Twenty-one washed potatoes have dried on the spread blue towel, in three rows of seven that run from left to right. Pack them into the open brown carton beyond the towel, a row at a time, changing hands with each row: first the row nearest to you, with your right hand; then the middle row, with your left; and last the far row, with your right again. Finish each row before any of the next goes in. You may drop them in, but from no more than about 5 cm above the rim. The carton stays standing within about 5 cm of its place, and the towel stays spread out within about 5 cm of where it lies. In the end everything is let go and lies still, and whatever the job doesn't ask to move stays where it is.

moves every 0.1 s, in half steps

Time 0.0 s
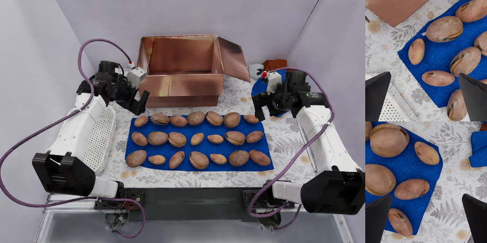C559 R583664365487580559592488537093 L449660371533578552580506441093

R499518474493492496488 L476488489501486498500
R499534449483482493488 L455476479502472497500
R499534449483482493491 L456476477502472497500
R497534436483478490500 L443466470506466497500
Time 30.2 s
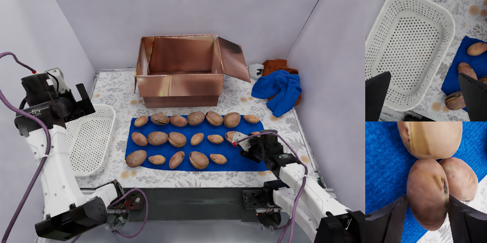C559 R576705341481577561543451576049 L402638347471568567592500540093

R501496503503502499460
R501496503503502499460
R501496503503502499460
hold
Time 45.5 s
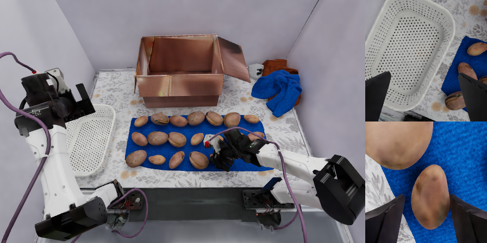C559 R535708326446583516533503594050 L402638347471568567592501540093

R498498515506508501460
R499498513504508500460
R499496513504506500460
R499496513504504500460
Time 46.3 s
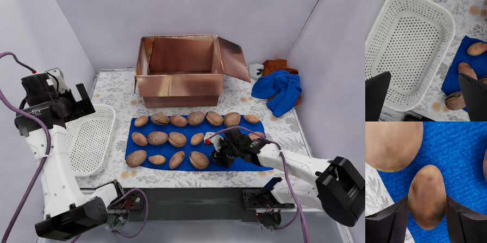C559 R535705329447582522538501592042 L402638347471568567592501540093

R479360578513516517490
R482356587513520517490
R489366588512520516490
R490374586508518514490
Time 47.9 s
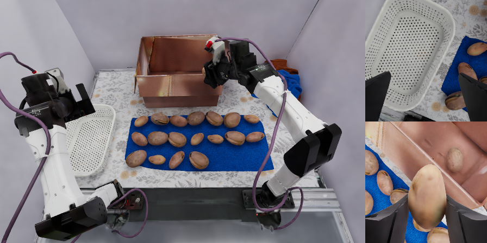C559 R522641392442552562570493571042 L402638347471568567592501540093

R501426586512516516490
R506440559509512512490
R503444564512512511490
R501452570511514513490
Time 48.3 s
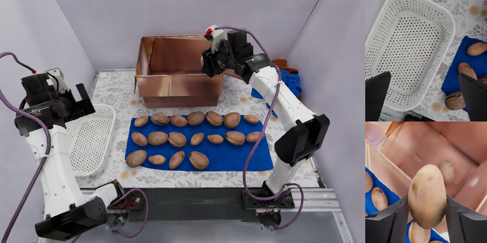C559 R521637402443549567574495567042 L402638347471568567592501540093

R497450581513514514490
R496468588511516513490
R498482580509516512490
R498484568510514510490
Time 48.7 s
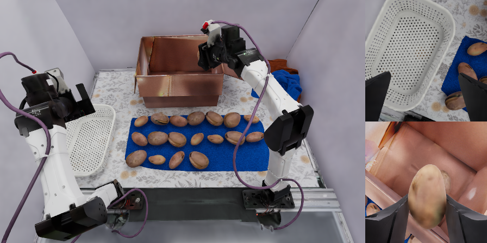C559 R518640413446548569578498562042 L402638347471568567592501540093

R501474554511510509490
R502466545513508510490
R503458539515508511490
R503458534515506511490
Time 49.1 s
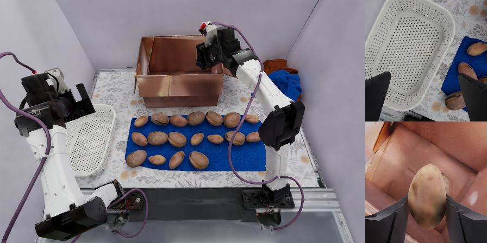C559 R517644417448548570580500560042 L402638347471568567592501540093

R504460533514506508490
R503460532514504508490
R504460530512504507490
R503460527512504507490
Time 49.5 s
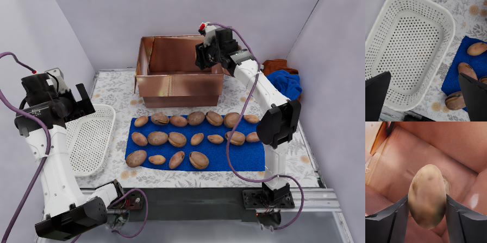C559 R516646420449548571581500558042 L402638347471568567592501540093

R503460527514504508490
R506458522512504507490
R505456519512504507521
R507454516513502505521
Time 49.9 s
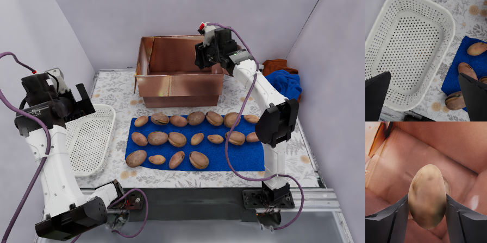C559 R516647422449547572582501557051 L402638347471568567592501540093

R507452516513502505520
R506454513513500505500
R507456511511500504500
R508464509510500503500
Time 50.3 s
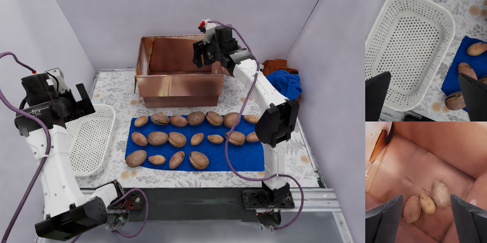C559 R515643423449544574582500557062 L402638347471568567592501540093

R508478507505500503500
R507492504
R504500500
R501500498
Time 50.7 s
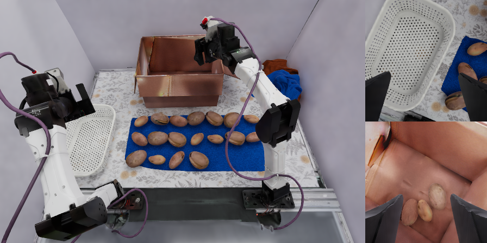C559 R517641424449542575583500556062 L402638347471568567592501540093

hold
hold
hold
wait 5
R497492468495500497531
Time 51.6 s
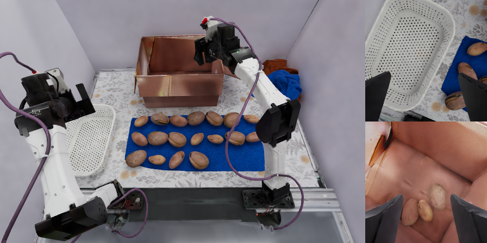C559 R517641424449542575583500556066 L402638347471568567592501540093

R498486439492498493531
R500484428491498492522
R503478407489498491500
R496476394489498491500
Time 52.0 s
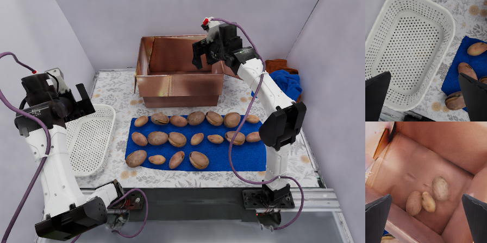C559 R517639417449545573582501557092 L402638347471568567592501540093

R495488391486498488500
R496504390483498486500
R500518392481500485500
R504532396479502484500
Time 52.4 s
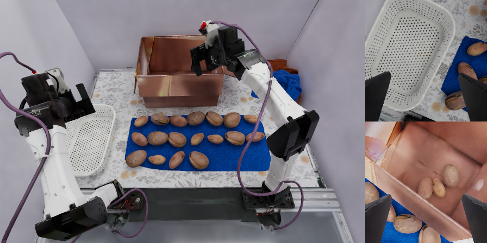C559 R516636402448550569580500560092 L402638347471568567592501540093

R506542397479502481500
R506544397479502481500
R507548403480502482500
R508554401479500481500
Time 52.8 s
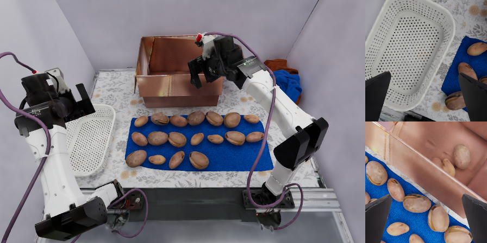C559 R515640389450559564578500562092 L402638347471568567592501540093

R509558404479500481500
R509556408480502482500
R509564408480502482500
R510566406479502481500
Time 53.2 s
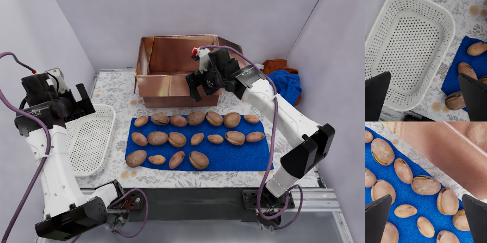C559 R514647377452567557577500564092 L402638347471568567592501540093

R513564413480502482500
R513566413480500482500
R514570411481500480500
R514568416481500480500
